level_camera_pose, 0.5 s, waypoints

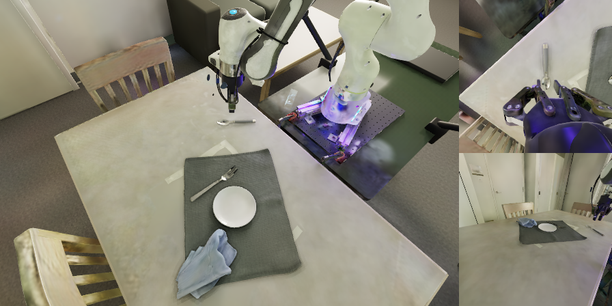R 11 646 657, 0 100 0, 0 0 -100, 40. Camera 736, 0 83 56, 100 0 0
R503661414500600500500500400040

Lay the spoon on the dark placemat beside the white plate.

R509677413500600500508500400039
